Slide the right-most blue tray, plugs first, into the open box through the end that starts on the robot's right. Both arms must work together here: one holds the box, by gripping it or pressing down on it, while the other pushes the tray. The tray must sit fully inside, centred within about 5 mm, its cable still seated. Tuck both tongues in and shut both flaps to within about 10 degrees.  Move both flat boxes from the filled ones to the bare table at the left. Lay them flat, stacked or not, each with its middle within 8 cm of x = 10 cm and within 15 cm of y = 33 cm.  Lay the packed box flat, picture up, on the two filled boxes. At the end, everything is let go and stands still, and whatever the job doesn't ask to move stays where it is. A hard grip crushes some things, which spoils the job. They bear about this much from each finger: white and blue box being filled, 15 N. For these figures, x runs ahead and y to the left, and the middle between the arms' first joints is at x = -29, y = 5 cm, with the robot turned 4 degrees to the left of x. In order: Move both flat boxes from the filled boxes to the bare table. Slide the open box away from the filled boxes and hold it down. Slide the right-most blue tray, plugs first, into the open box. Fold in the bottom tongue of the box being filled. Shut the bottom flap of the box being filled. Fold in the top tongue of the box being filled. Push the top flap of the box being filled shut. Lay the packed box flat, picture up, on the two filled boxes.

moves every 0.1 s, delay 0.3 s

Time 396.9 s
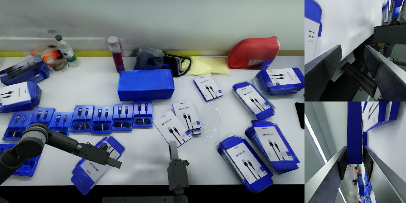C563 R519677293501508600496600492024e571673174 L460683269569568477565427478040e362646239

R521505517495513495500e490496532
R517502513495510495500e492496526
R513501508496508496500e494496519
R508500504498505498500e497497511
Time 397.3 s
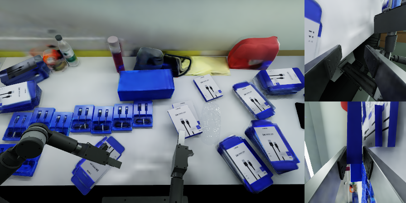C563 R530681303524515596502599484024e567673189 L460683269569568477565427478040e362646239

R503499502e499499504
hold
hold
hold
